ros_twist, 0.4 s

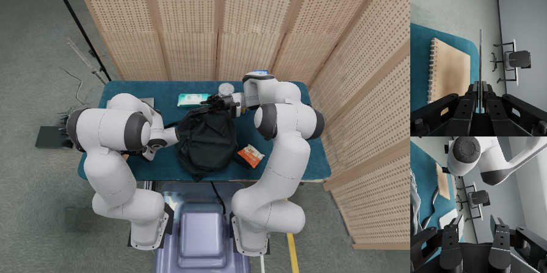R 526 10 215, -24 97 -1, 22 6 97, 40. L 294 429 105, -19 92 -35, 10 37 92, 5. Camera -128 -40 1134, 46 3 -89, 5 -100 -1

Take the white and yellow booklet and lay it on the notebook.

right_twist: {linear: {x: 0.000, y: 0.000, z: 0.000}, angular: {x: 0.00, y: 0.00, z: 0.00}}
right_gripper: {position: 0.040}
left_twist: {linear: {x: 0.002, y: 0.019, z: -0.085}, angular: {x: -0.29, y: 0.07, z: 0.01}}
left_gripper: {position: 0.020}
